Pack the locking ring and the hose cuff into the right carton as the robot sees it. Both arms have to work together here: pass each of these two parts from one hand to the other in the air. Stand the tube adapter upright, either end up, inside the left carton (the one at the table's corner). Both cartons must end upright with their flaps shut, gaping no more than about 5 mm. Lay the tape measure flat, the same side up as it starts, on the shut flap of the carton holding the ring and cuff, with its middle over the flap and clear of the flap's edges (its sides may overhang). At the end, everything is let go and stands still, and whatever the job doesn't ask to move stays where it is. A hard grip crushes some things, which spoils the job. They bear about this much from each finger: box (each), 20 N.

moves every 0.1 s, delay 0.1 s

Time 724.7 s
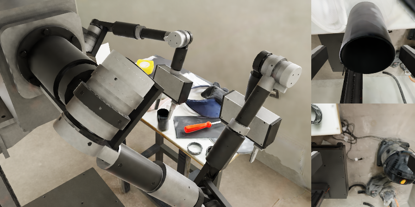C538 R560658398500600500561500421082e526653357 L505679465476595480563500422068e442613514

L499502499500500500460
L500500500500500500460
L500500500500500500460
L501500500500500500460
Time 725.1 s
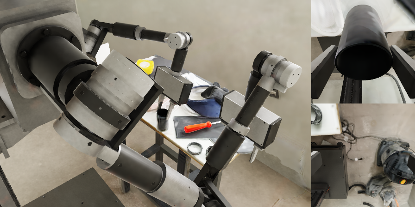C538 R560658398500600500561500421082e526653357 L505680465476595480563499422046e442614514

hold
hold
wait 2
L500490500
L500481500
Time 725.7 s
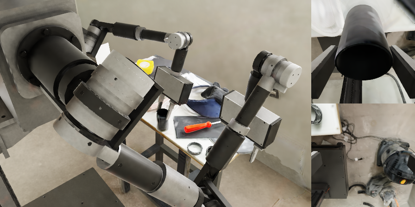C538 R560658398500600500561500421082e526653357 L505679465476595480563500422046e442613514

L500464500
L501450500
L498448506
L494451512
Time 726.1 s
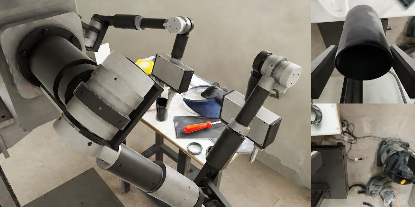C538 R560658398500600500561500421082e526653357 L504663465475595480563500422046e444608517

L487466520500509500490
L483478526500518500490
L474489538500523500490e489508521
L467496547500526499490e482517528
